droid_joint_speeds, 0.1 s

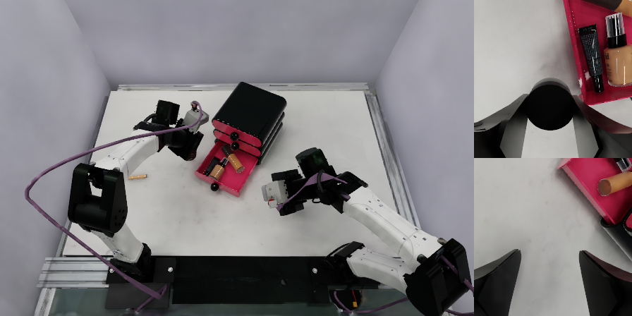R joints 33 62 44 -37 -28 -69, 203 -113 138, 17 67 -72, 89 20 40, 60. L joints -15 97 69 -31 16 23, 377 180 109, 43 -38 -82, -66 -75 0, 47. Camera -163 1 959, 51 2 -86, 1 -100 -2

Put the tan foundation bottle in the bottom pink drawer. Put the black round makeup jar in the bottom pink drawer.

[0.00, 0.00, -0.01, 0.01, -0.01, -0.04, 0.32, 0.00, -0.01, -0.02, 0.01, 0.01, 0.01, 0.99]
